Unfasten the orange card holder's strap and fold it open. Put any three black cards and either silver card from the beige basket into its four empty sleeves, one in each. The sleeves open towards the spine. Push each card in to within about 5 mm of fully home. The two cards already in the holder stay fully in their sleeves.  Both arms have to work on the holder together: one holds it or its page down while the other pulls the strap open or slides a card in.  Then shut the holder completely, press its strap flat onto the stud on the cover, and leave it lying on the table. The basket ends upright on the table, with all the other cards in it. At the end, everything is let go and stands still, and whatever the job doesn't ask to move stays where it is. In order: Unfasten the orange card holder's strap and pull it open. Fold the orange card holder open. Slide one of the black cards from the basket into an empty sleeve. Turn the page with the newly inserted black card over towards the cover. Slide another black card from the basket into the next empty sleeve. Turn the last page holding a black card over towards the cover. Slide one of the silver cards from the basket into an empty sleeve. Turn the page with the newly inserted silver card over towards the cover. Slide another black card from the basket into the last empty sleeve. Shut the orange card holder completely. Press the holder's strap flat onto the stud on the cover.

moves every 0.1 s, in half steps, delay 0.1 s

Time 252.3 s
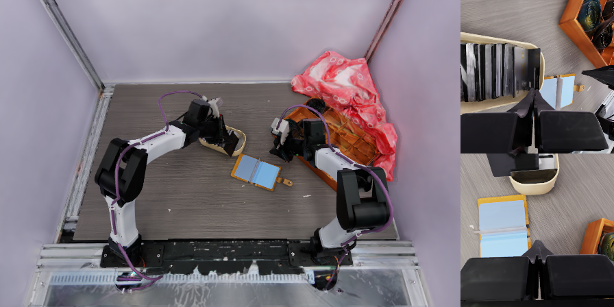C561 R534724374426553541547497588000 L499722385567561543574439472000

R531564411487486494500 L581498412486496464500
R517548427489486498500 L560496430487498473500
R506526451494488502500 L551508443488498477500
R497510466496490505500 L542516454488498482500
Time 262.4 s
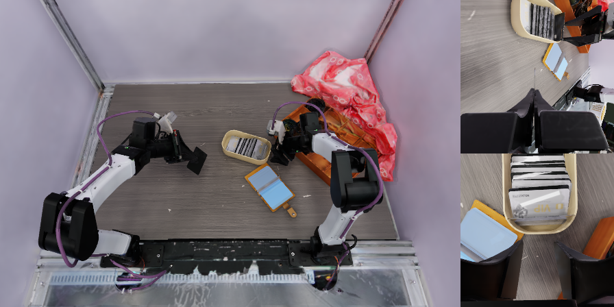C561 R534732376428564525535502594049 L466707362572555543567428480001

L480494480501506502500
L485494481501506502500
L491494482
L498494482
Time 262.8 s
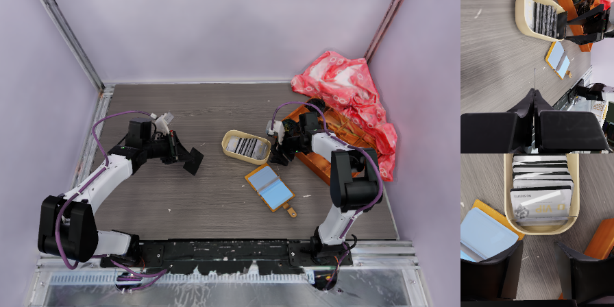C561 R534732376427564525534502594049 L464707361571556543567429480001

L499492484
L497492485
L499492487
L499492487
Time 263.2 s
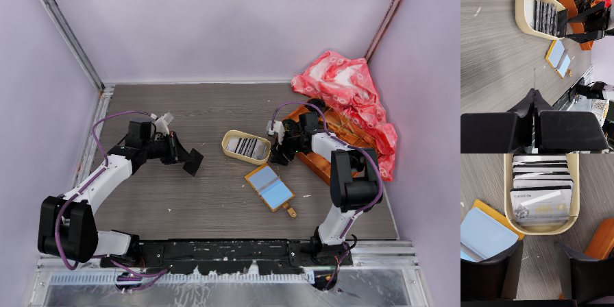C561 R534732376427564525534502594049 L464706360572556542567429479001

L499496491
L500500496
hold
hold
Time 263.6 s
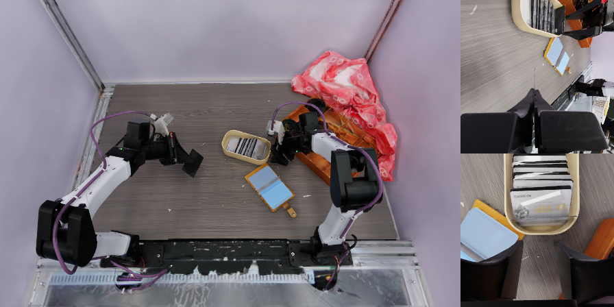C561 R534732376427564525534502594049 L464706359572555541567429477001

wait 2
R493502507
R486504511
R474504512500502500500
R467502512502506499500
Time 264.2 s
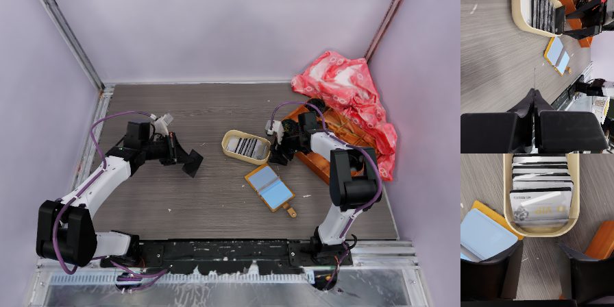C561 R532733377428565524533503594049 L464706359572555541567429478001

R462498511502512499500
R457496511503516501500
R448496512501520502500
R443498511502524503500
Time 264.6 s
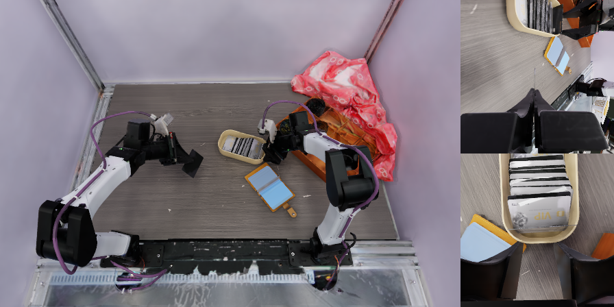C561 R526733379430566527537502593049 L464706359572555541567429478001

R438496511500526504500
R434496516502528503500
R436494523502528503500
R436496530502528503500
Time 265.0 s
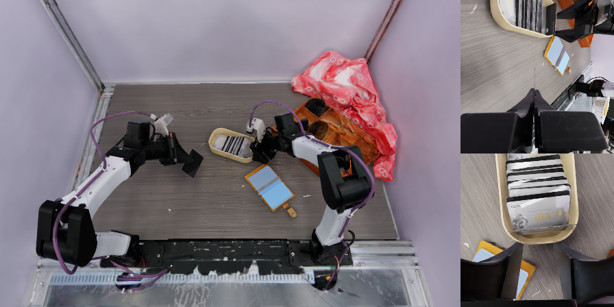C561 R515733379433566533545502589049 L464706359572555541567429478001

R439498538502528503500
R437494546505526504500
R435484554508524505500
R435478559509522506500
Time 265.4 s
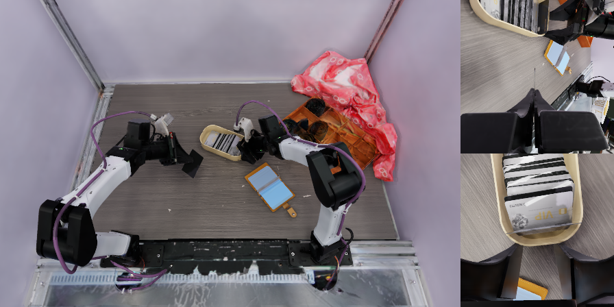C561 R506736382437568537553503585049 L464706359572556541567429478001

R437478560509520506500
R438480562509518506500
R438482559508516505500
R440484558508514505500
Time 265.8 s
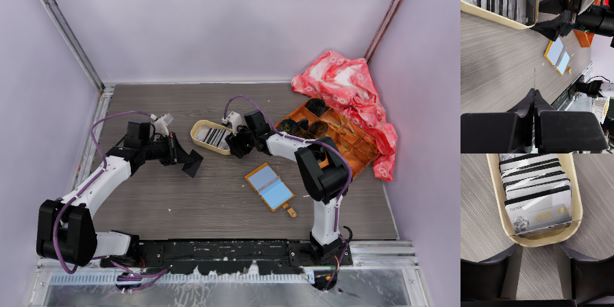C561 R496735389439567542558503581049 L464706359572556541567429478001

R442484557507510503500
R446488552504510502500
R447490551503506501500
R447492551
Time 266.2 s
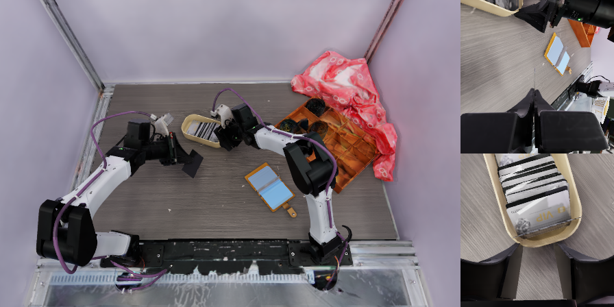C561 R486734397440566544560501580049 L464706359572556541567429478001

R449492550
R451496546501502502500
R467496531
R471496526501500502500
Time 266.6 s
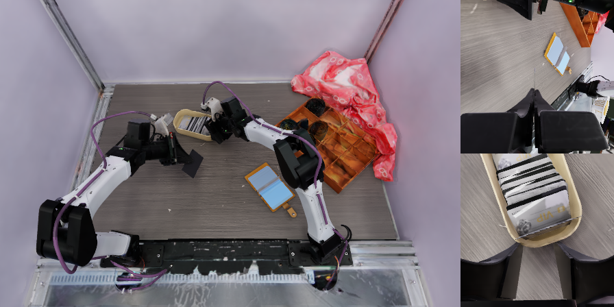C561 R478733404439566545560501580049 L464706359572556541567429478001

R476496522
R473494525501498502500
R474496522
R479494519
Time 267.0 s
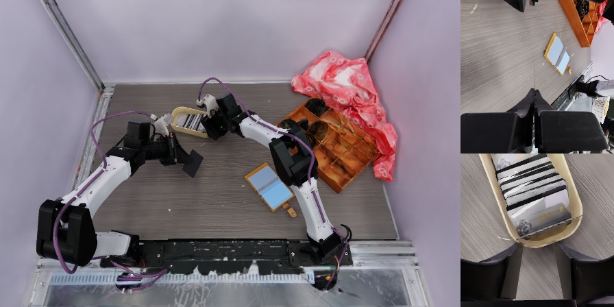C561 R475734407439566544559501580049 L464706359572555541567429478001

R481494515501496502500
R483492511
R483494511
R482494512
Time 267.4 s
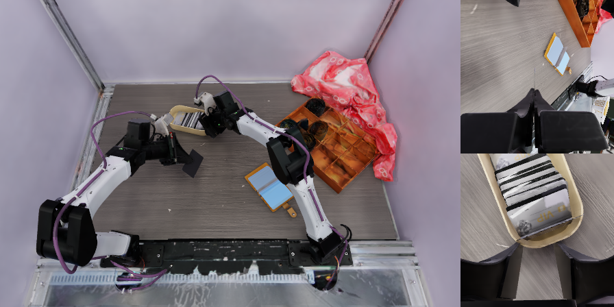C561 R474734409439567543559502581049 L464706359572555541567429478001

R478492514504496502500
R480492510504496502500
R487492506504496502500
R492492503504496502500
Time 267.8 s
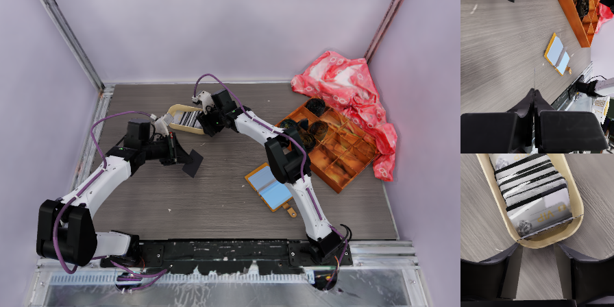C561 R472734411439567543559502581049 L464706359572555541567429478001

R491492501504496502500
R491492501504496502500
R491492501504496502500
R492492503504496502500
R492492503
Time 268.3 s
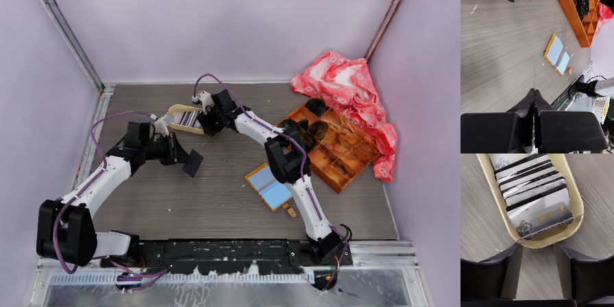C561 R472734411439567543558501581049 L464706359572555541567429478001

R492492503
R492492503
R494494502
R496496500
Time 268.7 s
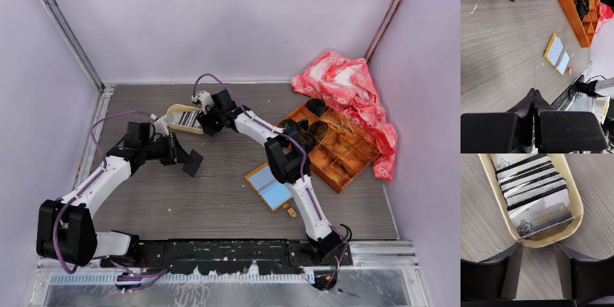C561 R471733411438566542557501582049 L464706359572555541567429478001

hold
hold
R526476481499506503539
R552456462498510501539
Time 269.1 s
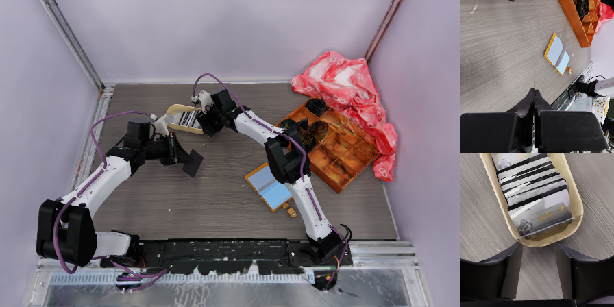C561 R471733411438566542557501582060 L464706359572555541567429478001

R571452444493526500527
R578430447491542501500
R573418462495556503500
R574434464492564503500
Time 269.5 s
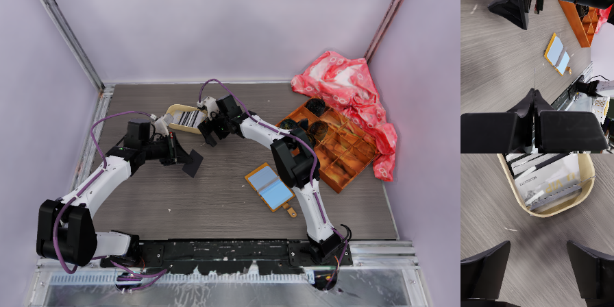C561 R479730401443569544565505576088 L464706359572555541567429478001

R578462454488566500500
R583480448484568498500
R588484448483570496500
R587478451483570496500
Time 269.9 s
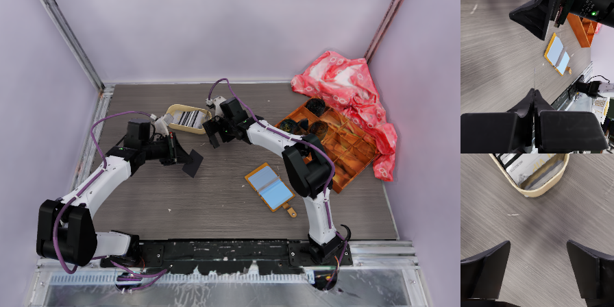C561 R486726393454572553581510557088 L464706359572555541567429478001

R589476447483570496500
R595482441482570495500
R599488436478572493500
R601492432477572491500
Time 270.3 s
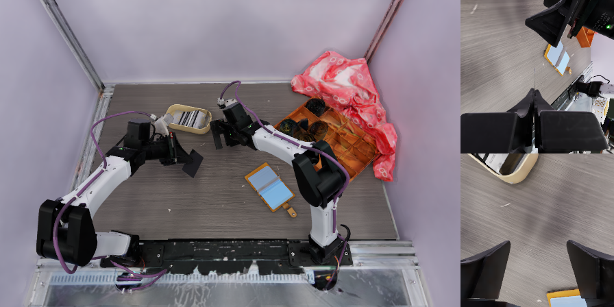C561 R494722386468575558593514533088 L464706359572555541567429478001

R603494431477572491500
R607498426479572490500
R609502425478572488500
R610502426478572488500
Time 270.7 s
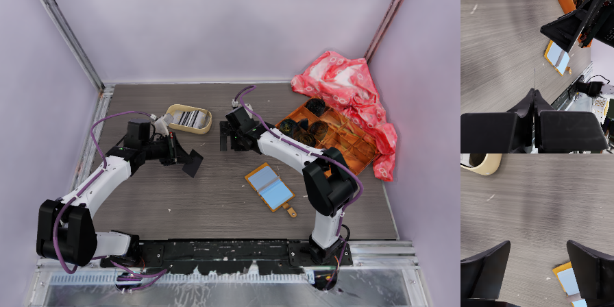C561 R502720378483580557598517505088 L464706359572555541567429478001

R611506425479570485500
R614512422479570485500
R615516420477570484500
R616518422477570484500
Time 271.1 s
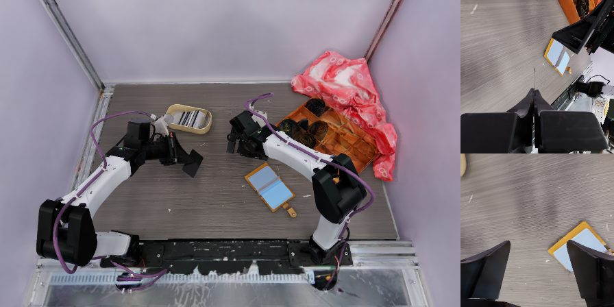C561 R510720370498585552596516477088 L464706359572555541567429478001

R617518424477570484500
R619520423479570483500
R621520422479570483500
R625518424479572483500
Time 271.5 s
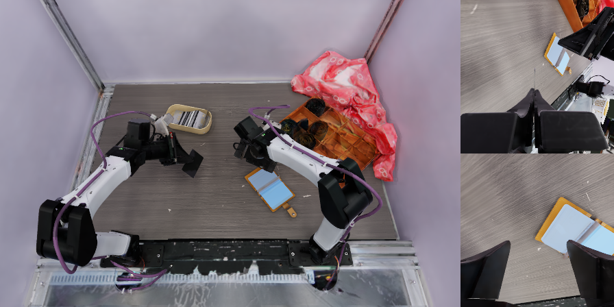C561 R518722361510590542587513453088 L464706359572555541567429478001

R629516426478572481500
R627516424478570481500
R622516421482556480500
R617516419485542481500
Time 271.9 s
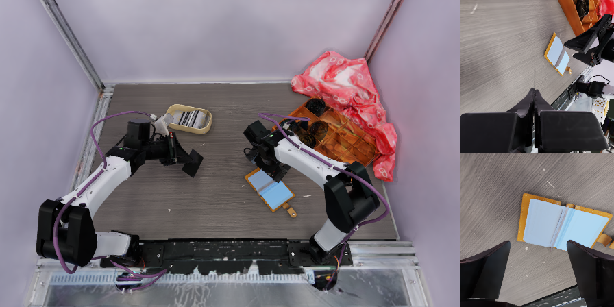C561 R528724354520593530570508430088 L464706359572555541567429478001

R606512424488530482500
R595508436491522482500
R584510446491518482500
R570520454491514482500
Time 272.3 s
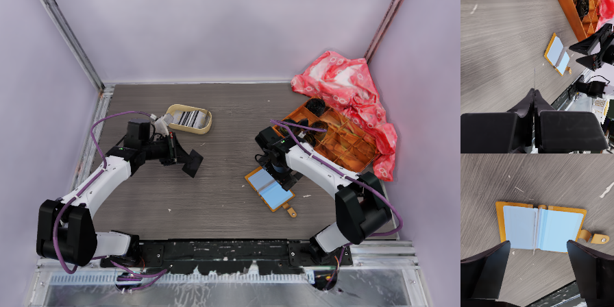C561 R535724348522594527564507424088 L464706359572555541567429478001

R560524461491512482500
R553528468491512482500
R551526472492510484500
R549528476494510483500
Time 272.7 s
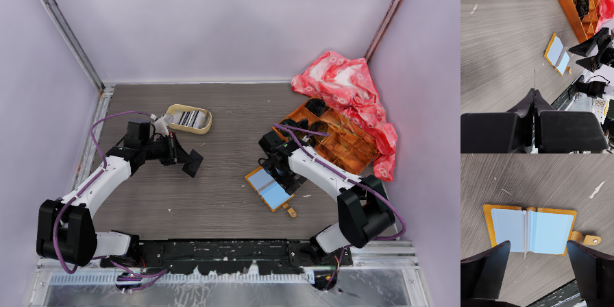C561 R537727346524594525564505423088 L464706359572555541567429478001

R549530476494510483500
R547528474492510484500
R547522474492510484500
R549518476492510484500
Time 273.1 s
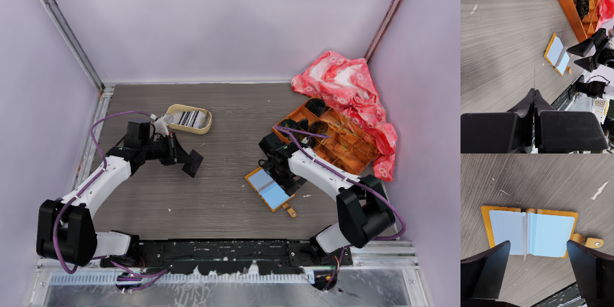C561 R537728346523594526563506423088 L464706359572555541567429478001

R547518474491510482500
R549518473491510482500
R548518471491510482500
R544514476492510484500
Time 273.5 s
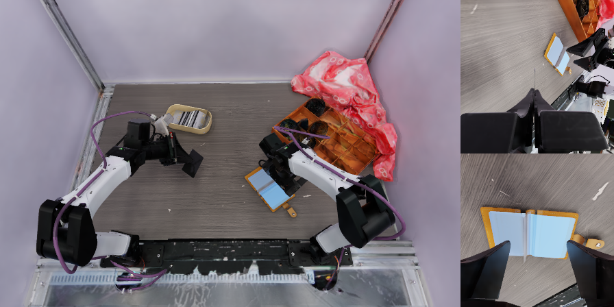C561 R539730345525594525562504422088 L464706359572555541567429478001

R533506485496506486500
R522500490498504489500
R513500494498502494500
R507500496
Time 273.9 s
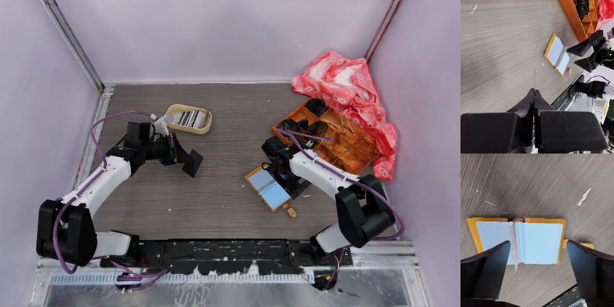C561 R543731344531593522560499420088 L464706359572555541567429478001

hold
hold
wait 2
R503508501500500500495
R506516501500502500495
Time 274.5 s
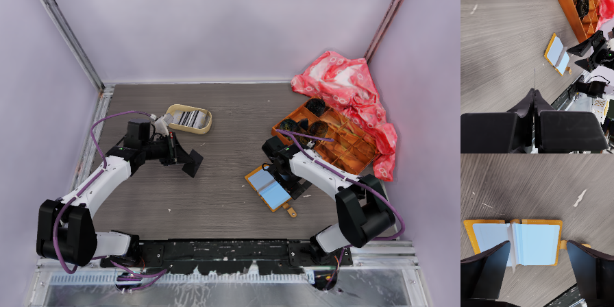C561 R543731343532592522560498420086 L464706359572555541567429478001

R506516501
R503518508502504503500
R501518513
R501520513
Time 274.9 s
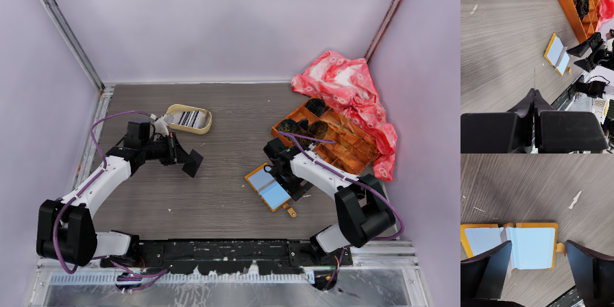C561 R545733342533592520558497418083 L464706359572555541567429478001

R499516513504502502500
R493516512
R490514511
R492516510
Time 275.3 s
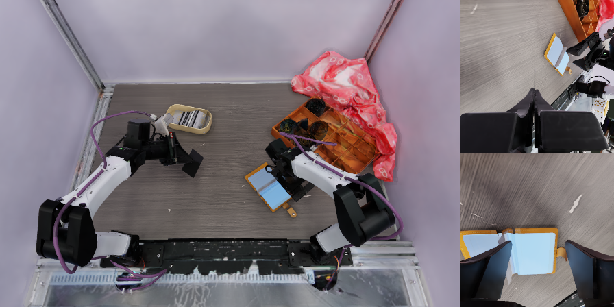C561 R546735343533592520557498418083 L464706359572555541567429478001

R492516510
R492512510
R492508510
R492504510
